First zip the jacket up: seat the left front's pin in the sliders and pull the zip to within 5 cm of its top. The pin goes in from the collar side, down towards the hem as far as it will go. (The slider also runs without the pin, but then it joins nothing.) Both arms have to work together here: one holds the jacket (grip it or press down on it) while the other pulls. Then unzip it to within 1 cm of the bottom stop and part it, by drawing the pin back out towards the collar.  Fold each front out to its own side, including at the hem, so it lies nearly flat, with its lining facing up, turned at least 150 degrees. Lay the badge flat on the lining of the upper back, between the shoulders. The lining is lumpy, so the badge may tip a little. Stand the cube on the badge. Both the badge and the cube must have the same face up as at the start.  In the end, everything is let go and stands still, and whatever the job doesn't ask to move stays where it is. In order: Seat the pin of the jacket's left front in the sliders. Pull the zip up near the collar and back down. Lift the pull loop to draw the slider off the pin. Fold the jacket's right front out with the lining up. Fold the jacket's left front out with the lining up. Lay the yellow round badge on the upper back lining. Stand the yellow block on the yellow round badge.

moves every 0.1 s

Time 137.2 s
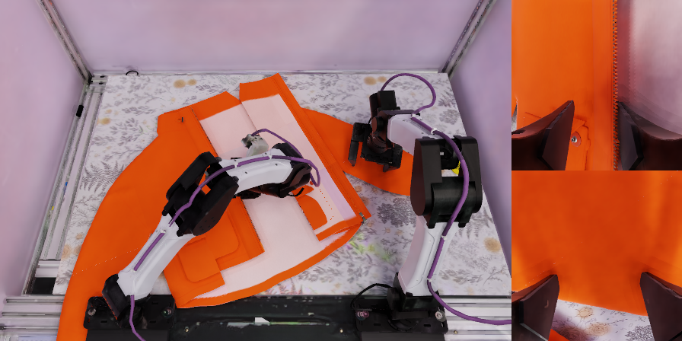C560 R577737397506595532598501479080 L478733377428553545569563535039

R500517495495500501500 L501493504
R500517495495500501500 L500494505
R499517495495500501500 L500495504
R499517495495500501500 L500496504
R499517495495500501500 L500496504
R499517495495500501500 L500496504
R499517495495500501500 L499496504
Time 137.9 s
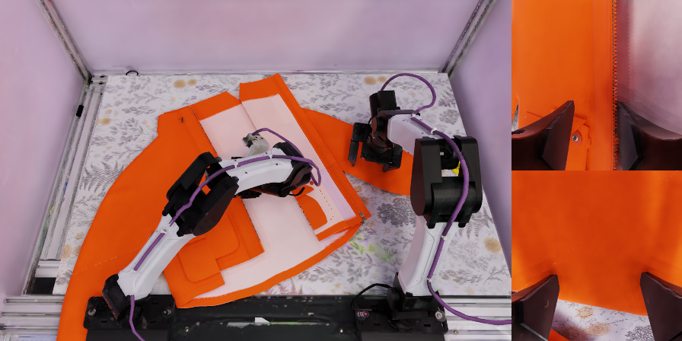C560 R577737397506595532598501479080 L478732377429553546569563535039

R500517495495500501500 L499496503
R499517495495500501500 L500497503
R499517495495500501500 L500497502
R499517495495500501500 L500498501
R499517495495500501500
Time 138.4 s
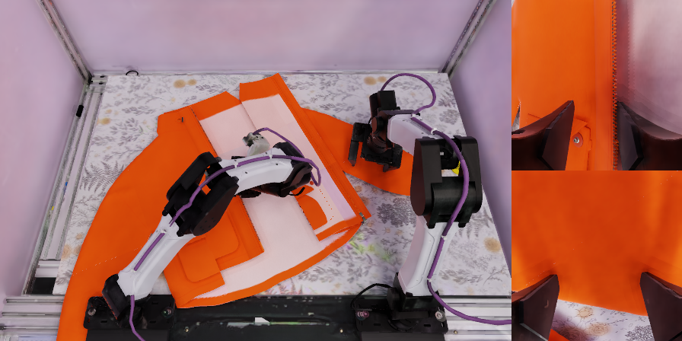C560 R577737397506595532598501479080 L478731378428552547569564534039

R499517495495500501500
R499517495495500501500 L502498501
R499517495495500501500 L504497502
R500517495495500501500 L504497502
R499517495495500501500 L503498501
R499517495495500501500 L500500499499500501460
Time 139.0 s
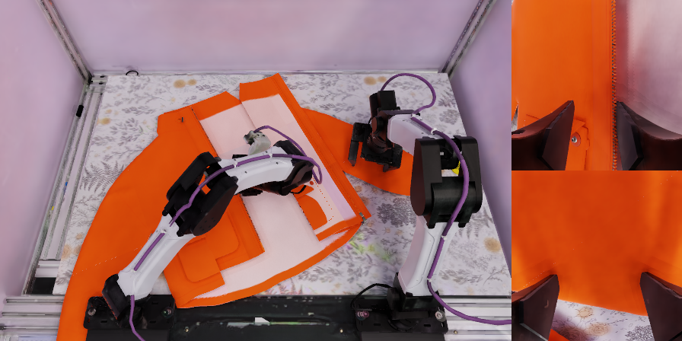C560 R577737397506595532598501479080 L479731379429552548570562535032

R499517495495500501500 L499501498499500502460
R500517495495500501500 L499500498499500501474
R500517495495500501500 L499501498
R499517495495500501500 L498501498
R499517495495500501500 L499501498
R499517495495500501500 L499501498
R500517495495500501500 L499501498
R499517495495500501500 L498500498
R499517495495500501500 L498499498
R499517495495500501500 L496493497500500498499
R500517495495500501500 L494486496501500495499
